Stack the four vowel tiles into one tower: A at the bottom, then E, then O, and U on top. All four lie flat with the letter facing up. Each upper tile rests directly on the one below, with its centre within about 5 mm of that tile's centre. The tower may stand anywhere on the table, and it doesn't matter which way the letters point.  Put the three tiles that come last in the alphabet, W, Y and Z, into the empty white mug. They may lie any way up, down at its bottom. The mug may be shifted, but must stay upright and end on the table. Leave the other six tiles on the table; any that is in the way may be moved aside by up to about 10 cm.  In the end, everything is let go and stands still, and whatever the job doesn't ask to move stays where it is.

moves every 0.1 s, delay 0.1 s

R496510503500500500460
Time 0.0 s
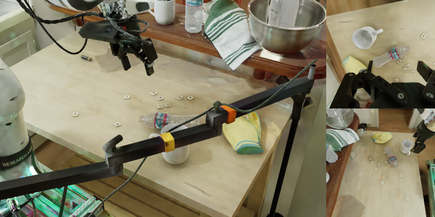C537 R482644481524597495427522565089e367552422

R492519507500500500460
R486531512501502502460
R483539517502505503469
R482544520502507504479
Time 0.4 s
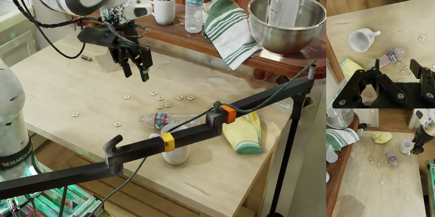C537 R479649482523597495427521566060e368551423

R487533517502505503489
R487533517503506504500
R486534518503506504500
R484539520504508505500
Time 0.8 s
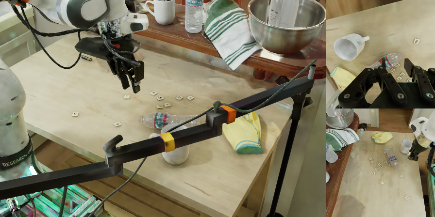C537 R475660485519598494430517569044e372549426

R487531517503506503500
R487533518503506504500
R486535518503507504500
R483540520503508505500
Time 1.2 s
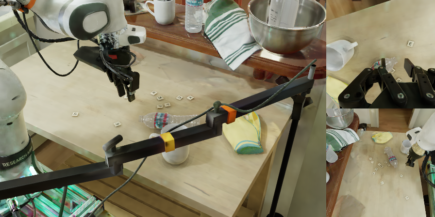C537 R470670489514599495434513574044e378547431

R487532516503506504500
R487535517502506504500
R487537518503507505500
R484541519503508505500
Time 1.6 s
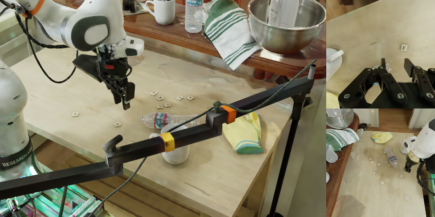C537 R466680492509600497438508578044e386545436

R488533516502506504500
R490533513502506504500
R493530512502506504500
R494529511502506503500
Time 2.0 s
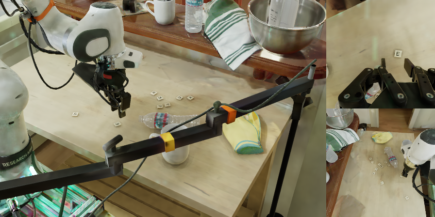C537 R462690496505600498442504581044e394544444

R496527510502505503500
R497523509502504502500
R499519508502504502500
R501515507502503501500
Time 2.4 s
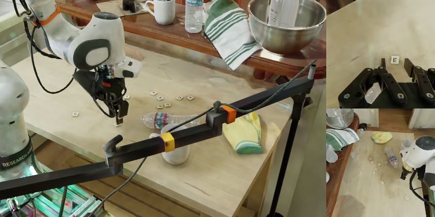C537 R460697497501600499445502584044e401544450

R503512506
R504511506
R505510505
R505511505
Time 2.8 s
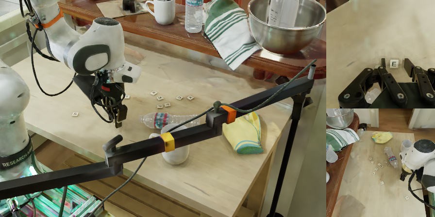C537 R459701498500600499447501585044e404545453

R505508505
R506505505
R506503505
R506501504
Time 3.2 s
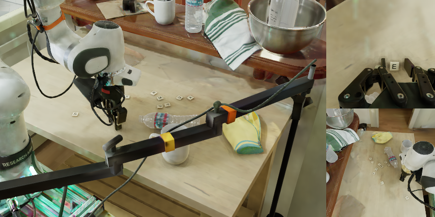C537 R459703498500600499447501585044e406545456

R506500504
R506500504
R505500504
R503500503
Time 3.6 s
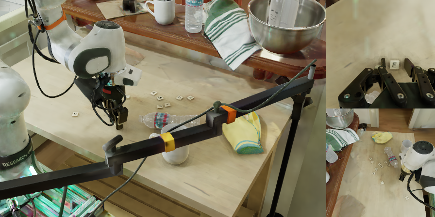C537 R460703498500600500447500585044e407545456

R501501501
hold
hold
hold
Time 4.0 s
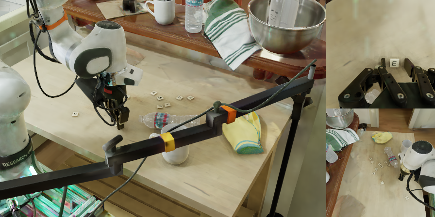C537 R460703499501600501447500585044e407546457

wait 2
R500498500
R500497500
R500497500
R500497500
R500497500
R499497500
R499497499
R499497499
R499497499
R499497499
R499498499
R498498499
R498499498
R498500498
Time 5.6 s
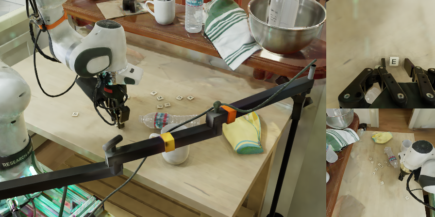C537 R461702499501600501447500585044e407545456

R498500498
R498500498
hold
hold
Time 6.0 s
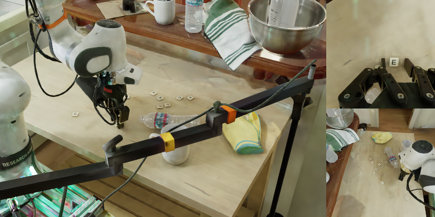C537 R460702499501600501447500585044e407545456

hold
R500500499500500500460
R500500499500500500460
R500500500500500500460
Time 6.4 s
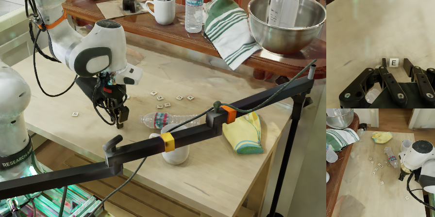C537 R460702499500600501447500585036e407545456

R500500500500500500469
R501500500500500500479
R501500500500500500483
R501500500500500500483
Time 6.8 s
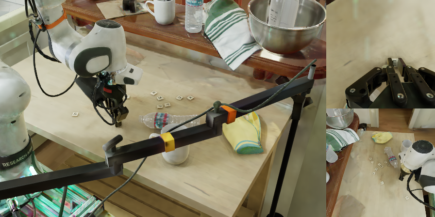C537 R460702499500600501447500585017e406545455

R501500500500500500483
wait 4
R501493500
R500486500
R504470502500498500490
R508456505500496500490
R521448514500495499490
R533444522501494499490
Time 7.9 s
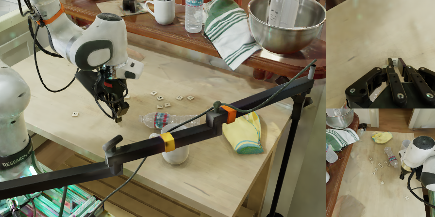C537 R461695499500600500445500584017e402544451

R541456526501494499490
R544471527500494500490
R544485526499494501490
R544497528499494502490
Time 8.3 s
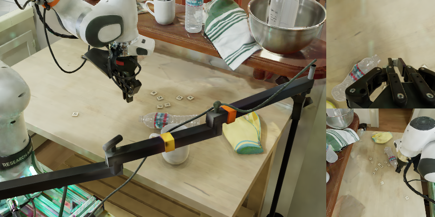C537 R471681505502600502441500581017e397544446

R546506531498495502490
R546511533498495503490
R547515535498495503490
R547518536499495503490
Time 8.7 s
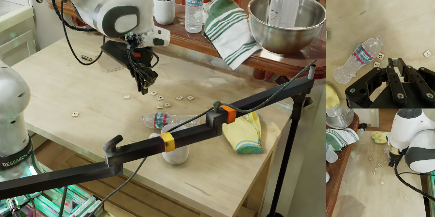C537 R483678511503600501438501578017e404545452

R547519536499495503490
R547521536499495503490
R547522537499494502490
R546523537499494502490
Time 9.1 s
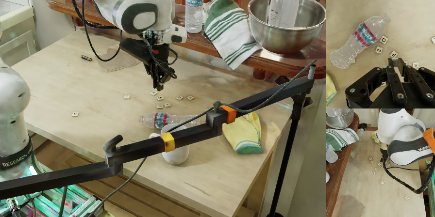C537 R495680518502600501434501575017e413548461

R546525536500495502490
R546527536500495503490
R543527535500495503490
R533524530500496502490
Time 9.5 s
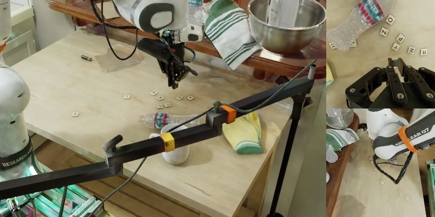C537 R508683524502600500431501572017e422553470

R527524529500496502490
R522522528500496502490
R519521527501497503490
R517520525501497503490
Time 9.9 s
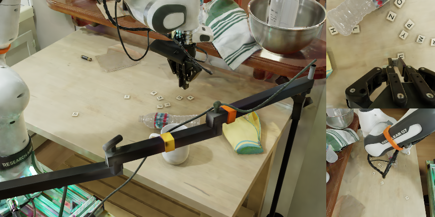C537 R516686529503600499429502570017e429558476

R514519523501497503490
R512518521501498503490
R509518520501498502490
R508517520502498502490
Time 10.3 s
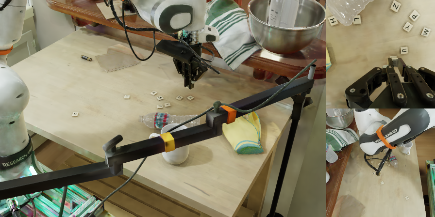C537 R521687531502600499428502569017e432561478

R507517520502498502490
R507517519502498503490
R504516517501498503490
R502516516501498503490
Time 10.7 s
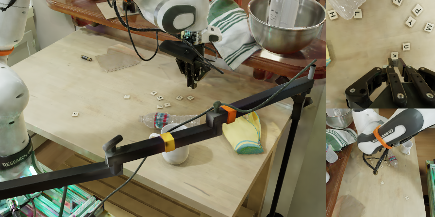C537 R523688533502600499427502569017e434562480

R500515515502499502490
R499514515502499502490
R498514514502499502490
R499513514502499502490
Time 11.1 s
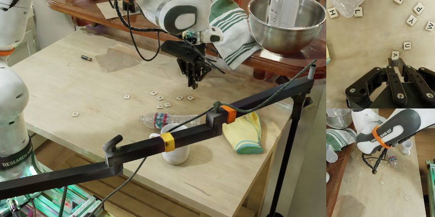C537 R524689533502600499427502568017e435563480

R499513512
R501510509
R502505505
R502501502
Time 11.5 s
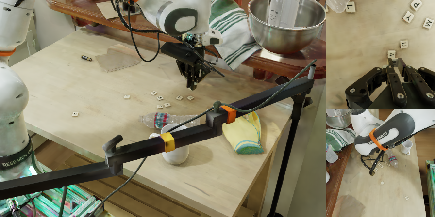C537 R523692536500600500427500568017e436565482

R502498500
R500497499
R499497499
R498498499
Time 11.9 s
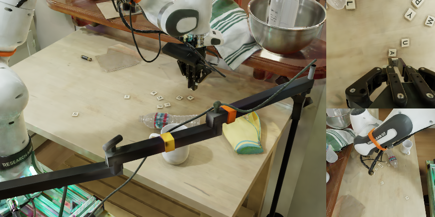C537 R524692537500600500427500568017e437566482

R498498499
R498498499
R498498499
R498498499
R498498499
R498498499
R498499499
R498500498
R497500498
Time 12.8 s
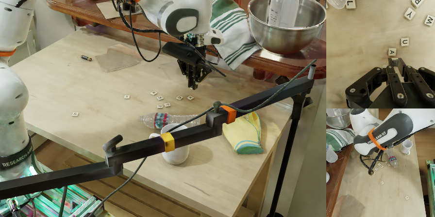C537 R524692537500600501427500568017e437566482

R498501498
hold
hold
hold
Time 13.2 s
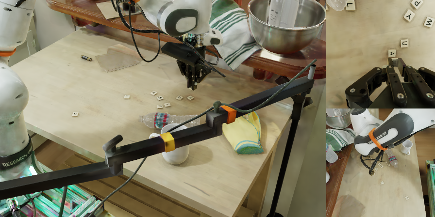C537 R523692536500600501427500568017e437566482

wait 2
R499506499
R497512498
R496516497
R497517497
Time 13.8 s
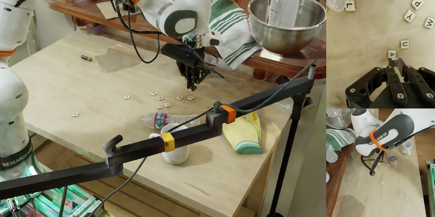C537 R523693536500600501427500568017e436566482

R498516498
R500515499
R502515500
R503515501
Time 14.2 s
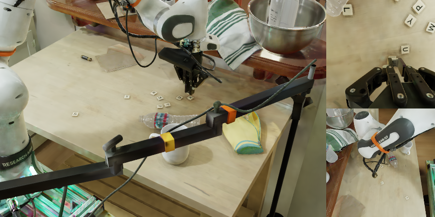C537 R521696535501600501427500568017e436566482

R504516502
R504514503
R505512503
R505510503
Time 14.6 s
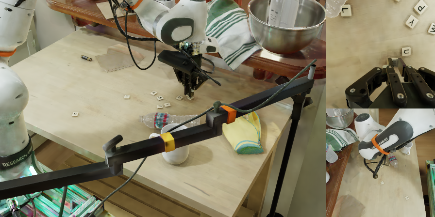C537 R521698534501600500427500568017e437566482

R505508503
R505507503
R505507503
R505507503
R505505503
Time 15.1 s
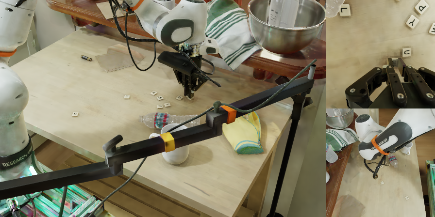C537 R521699534501600500427500568017e437567483

R505503503
R504501503
R503499502
hold
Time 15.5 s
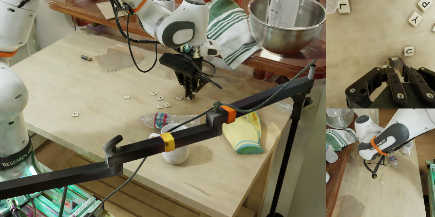C537 R522701535501600501427500568017e438568483

hold
R498499499
R497499499
R497499499
R497499498
R498499498
R498499498
R498499498
R498499498
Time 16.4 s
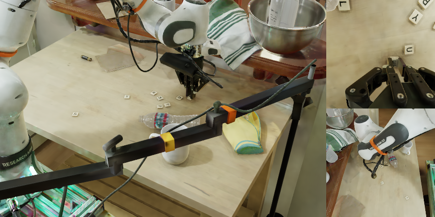C537 R522701535501600501427500568017e439568484

R498499499
hold
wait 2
R499499499500500500516
R499499499500500500516
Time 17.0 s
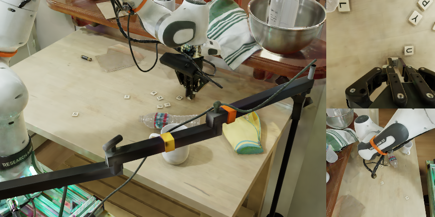C537 R522701535500600501427500568017e439568484

R499499499500500500516
R499499499500500500508
hold
hold
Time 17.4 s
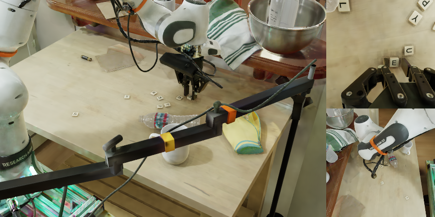C537 R522701535500600501427500568033e438568483

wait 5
R499493499
R500486500
R489475500500492500511
R478467499500483500511
R472472499499477500508
R471480498499473499500
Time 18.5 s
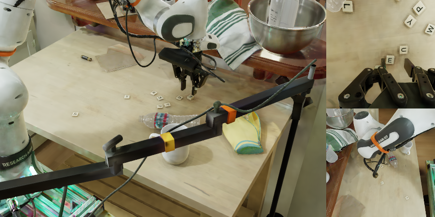C537 R519695536499600501421499561044e436565481

R473490497499472499500
R475497496499472499500
R478501496499472498500
R481502496500471498500
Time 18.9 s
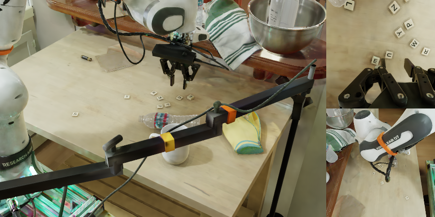C537 R510690536498600501407498538044e431560478

R483503498501471497500
R484503499501471497500
R485504500501471496500
R485505500501471496500
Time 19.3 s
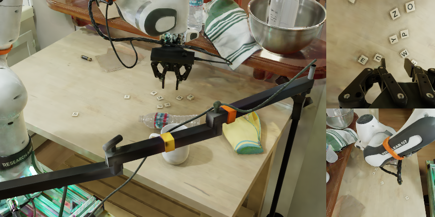C537 R503691535497600500401497510044e429558476

R485506501502472496500
R485507501502472497500
R488509501502472497500
R490511501502471497500
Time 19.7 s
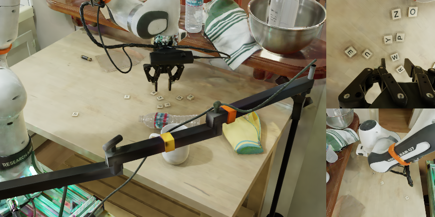C537 R497693535497600499402496482044e427556475

R496509501501479496500
R501511502501481496500
R505511503502483496500
R507512504502483497500
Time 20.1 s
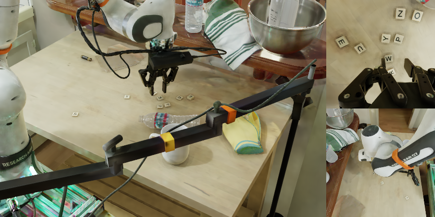C537 R493696535497600499408497460044e427556474

R508511504502487497500
R509513505502492497500
R509514507502496497500
R509516507501497497500
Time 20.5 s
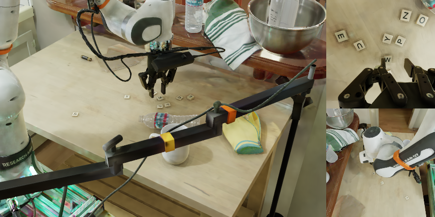C537 R492698534497600499413497450044e427556474

R509518508501498497500
R509515508501498497500
R510512508502499497500
R510509509502499497500
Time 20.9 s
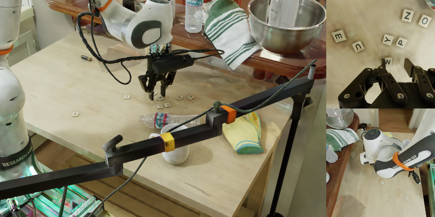C537 R492700534497600499414497449044e428557475

R510507509502499497500
R510507508502499498500
R509507508
R508507507
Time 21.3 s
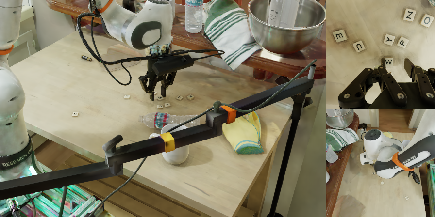C537 R493700534498600499414498449044e429557475

R507506506
R505503505
R504501504
R502499502
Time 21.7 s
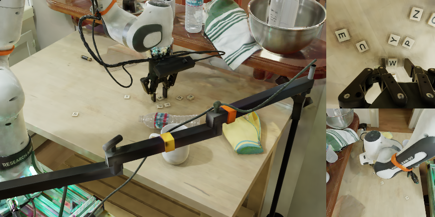C537 R494703535499600501415500448044e430559476

hold
hold
R499499499
R499499498
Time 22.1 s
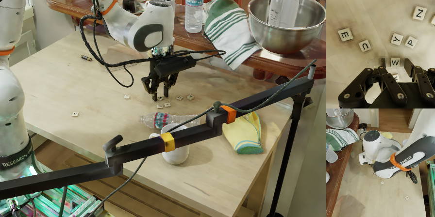C537 R495703536499600501415500448044e431559476

R499499498
R499499498
R498499499
R498499499
R498499499
R498499499
R498499499
R498499499
R499499499
R499499499
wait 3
R500499499500501499460
R500498499500501499460
R500498499500501499460
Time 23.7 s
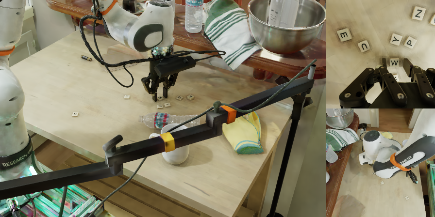C537 R495703536499600500415499448035e431559476

R500499499500500499470
R499499499500500500479
R499500499500500500483
R499500499500500500483
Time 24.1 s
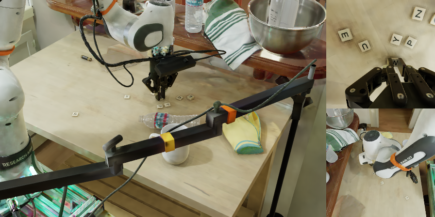C537 R495702536499600500415500448017e431559476

R499500499500500500483
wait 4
R500493500
R500486500
R502475488500508500490
R503466476500516500490
R505461458500523500490
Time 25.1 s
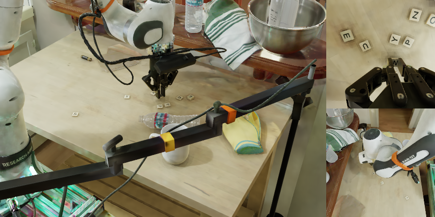C537 R495699535500600500413500451017e428557474

R506459445500526501490
R505463443501525501490
R503469446501523501490
R501475453501520501490
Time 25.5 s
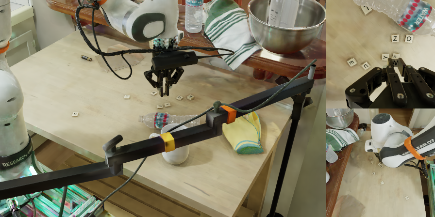C537 R499688520501600499404501473017e421551466

R500479457501519501490
R501481458502519501490
R503481458502519501490
R504481457502519501490
